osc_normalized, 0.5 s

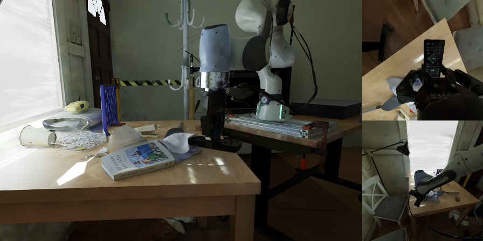R 669 231 75, -1 -1 -100, 92 39 -1, 55. Camera 1162 720 278, -59 -79 -19, -80 60 -1

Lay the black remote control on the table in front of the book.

[0.005, 0.015, -0.206, 0.003, -0.006, 0.004, 0.65]
